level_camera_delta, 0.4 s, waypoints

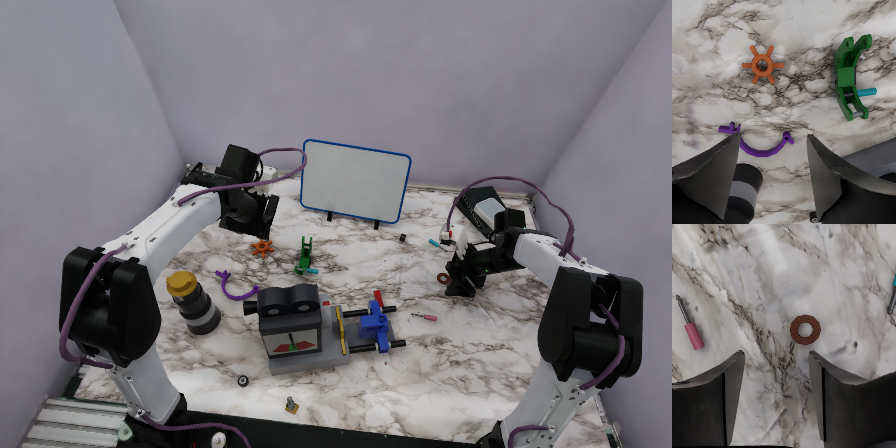R 315 755 440, -56 78 28, 48 3 88, 60. L -173 656 507, 14 86 48, 96 0 -29, 60. Camera 810, 2 78 63, 100 -3 0

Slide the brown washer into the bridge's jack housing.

R507490523504509500501 L500500500500500500501
